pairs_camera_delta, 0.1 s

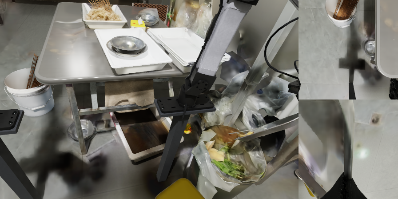R 483 40 545, 13 91 39, 43 30 -85, 2. L -547 -336 470, -22 37 90, 96 -8 27, 94. Camera 427, 12 -76 -64

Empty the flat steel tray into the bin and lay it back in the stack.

R: position x=-31 y=-11 z=+8 rotation rx=-14.3 ry=+1.6 rz=+1.1 grip=-2 | L: position x=+0 y=+0 z=+0
